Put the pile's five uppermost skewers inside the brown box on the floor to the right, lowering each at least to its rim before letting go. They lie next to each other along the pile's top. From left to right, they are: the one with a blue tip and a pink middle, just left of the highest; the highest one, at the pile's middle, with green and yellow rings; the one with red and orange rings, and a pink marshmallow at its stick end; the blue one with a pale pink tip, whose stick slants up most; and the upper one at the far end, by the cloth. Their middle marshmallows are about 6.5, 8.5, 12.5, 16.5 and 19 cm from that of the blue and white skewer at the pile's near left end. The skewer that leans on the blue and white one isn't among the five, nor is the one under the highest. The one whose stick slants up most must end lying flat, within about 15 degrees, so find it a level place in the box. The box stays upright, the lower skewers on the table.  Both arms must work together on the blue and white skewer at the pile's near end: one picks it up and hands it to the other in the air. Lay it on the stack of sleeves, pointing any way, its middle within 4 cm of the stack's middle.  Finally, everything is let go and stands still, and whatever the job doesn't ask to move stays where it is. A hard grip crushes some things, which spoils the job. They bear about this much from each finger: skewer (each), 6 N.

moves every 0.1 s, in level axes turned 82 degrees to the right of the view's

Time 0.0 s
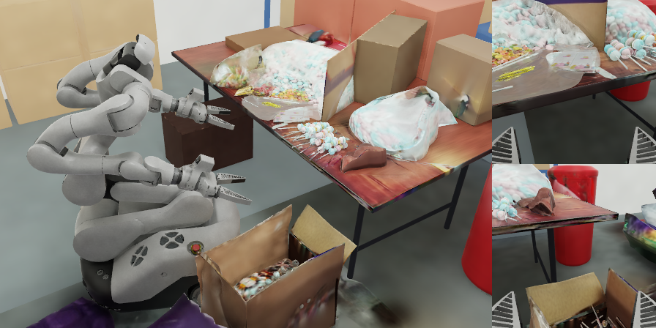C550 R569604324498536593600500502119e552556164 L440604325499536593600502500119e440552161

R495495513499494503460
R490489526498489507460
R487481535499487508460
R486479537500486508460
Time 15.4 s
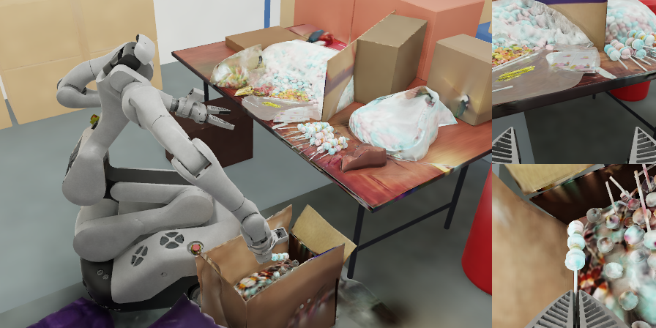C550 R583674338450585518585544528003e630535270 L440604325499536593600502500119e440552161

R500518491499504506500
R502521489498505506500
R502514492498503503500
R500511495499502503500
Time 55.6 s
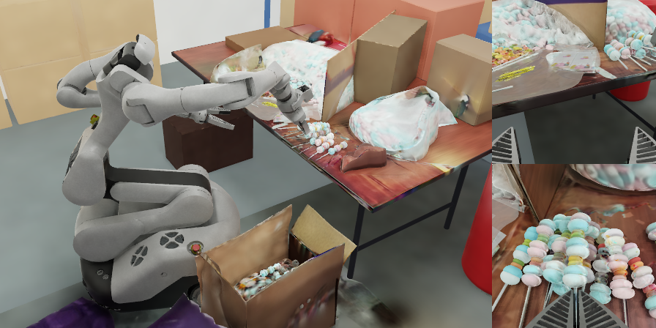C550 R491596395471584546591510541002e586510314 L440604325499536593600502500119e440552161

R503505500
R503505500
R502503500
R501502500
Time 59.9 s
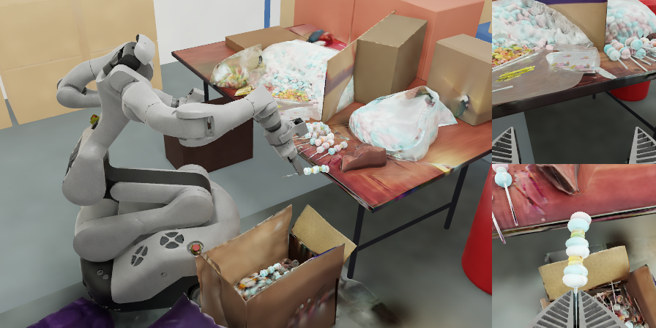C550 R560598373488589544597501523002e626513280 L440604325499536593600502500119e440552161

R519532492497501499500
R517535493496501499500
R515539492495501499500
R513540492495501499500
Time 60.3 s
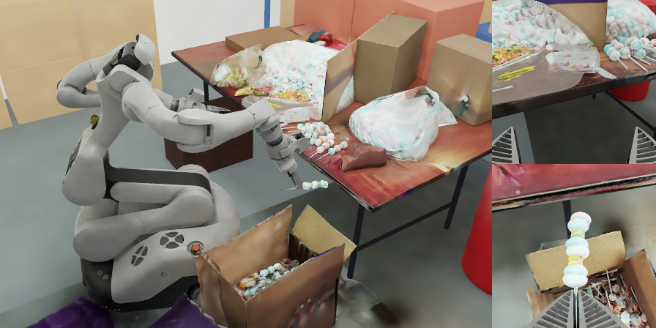C550 R566610371490591540598502522002e627517278 L440604325499536593600502500119e440552161

R512540491495501500500
R512540492496501500500
R513540492496501499500
R513540491496500499500
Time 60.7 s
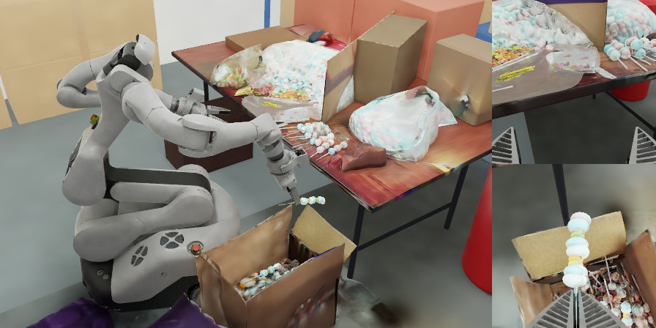C550 R569622369490593536598503521002e627521279 L440604325499536593600502500119e440552161

R514539490497499499500
R515538489
R517537489498499499500
R518537489
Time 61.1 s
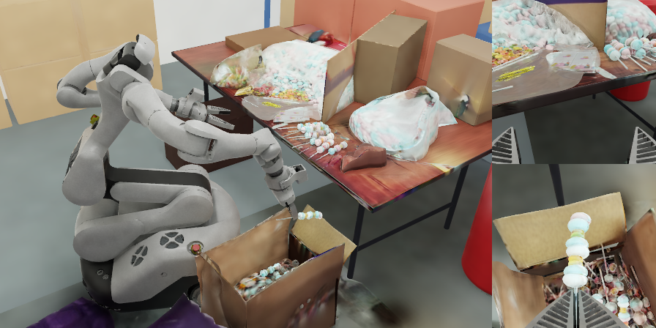C550 R575636366490594533597502523002e628525277 L440604325499536593600502500119e440552161

R519536488499498499500
R519536486
R521534486500497500500
R522533486500496500500
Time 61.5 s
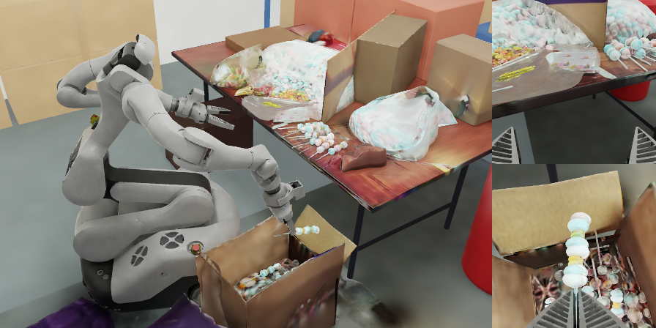C550 R581647363490594534596501527002e629529273 L440604325499536593600502500119e440552161

R523532485501496499500
R523532484501496499500
R522532483501496500500
R523531484502496500500
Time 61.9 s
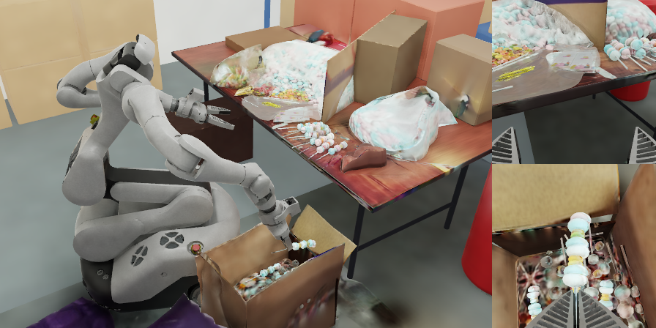C550 R591659359488593536594500534002e631533267 L440604325499536593600502500119e440552161

R521532483502496499500
R518533482501496499500
R514533483501497500500
R511529484500497500500
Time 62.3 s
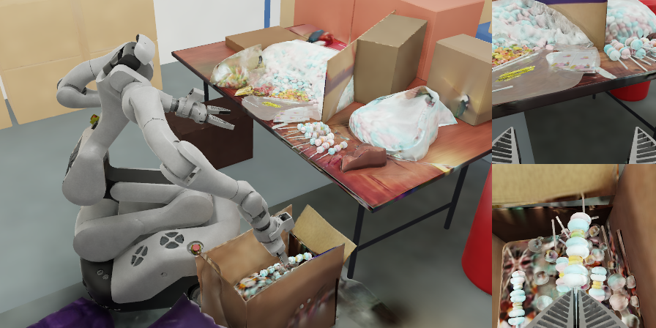C550 R597670354486592538593498538002e631536263 L440604325499536593600502500119e440552161

R508525485500497499500
R504516490
R502514490
R502514491500498500500
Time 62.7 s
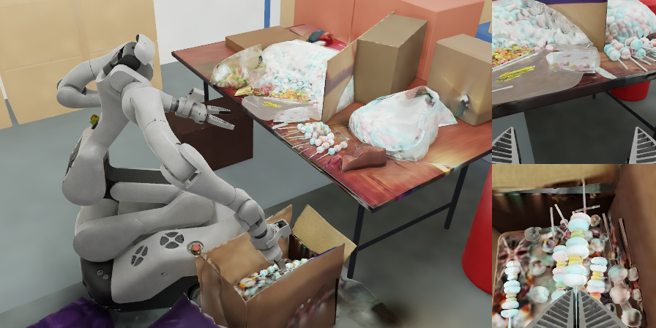C550 R599675352486591538592497540002e631538263 L440604325499536593600502500119e440552161

R503514490
R503512491e499496505
R502511492e499495507
R500503502502499500500
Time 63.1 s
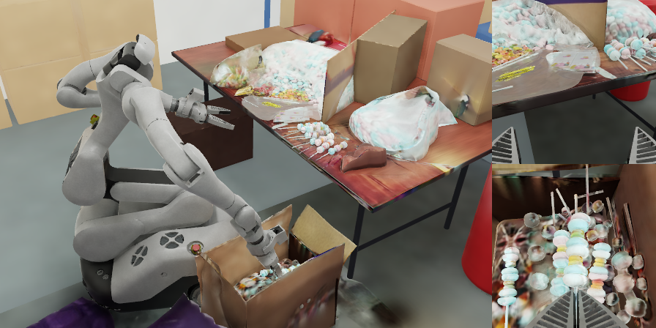C550 R600679349486592538591497541002e631537264 L440604325499536593600502500119e440552161

R499503501
R502507495
R503509493500498499500
R502507494e499497506
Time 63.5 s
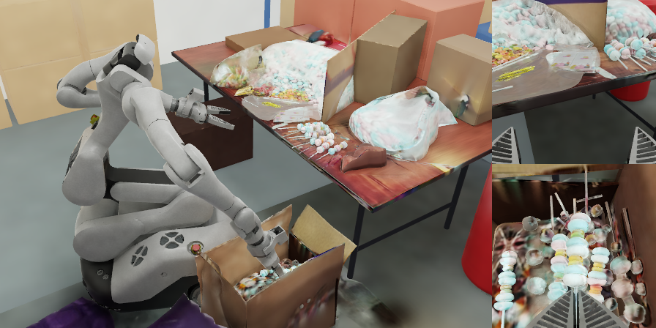C550 R600680350486591539591497541002e631538264 L440604325499536593600502500119e440552161

R500505494499499500515e499496506
R498499503500500500515
R499499502500500500510
hold
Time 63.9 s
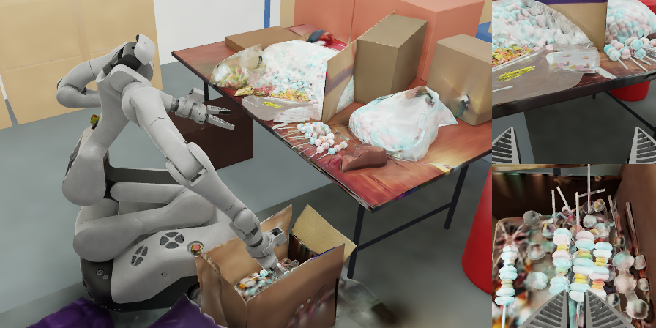C550 R600681348486591538591497542016e631536266 L440604325499536593600502500119e440552161

hold
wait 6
R495481502496506500500
R489461505491513500500
R475449518493511501500
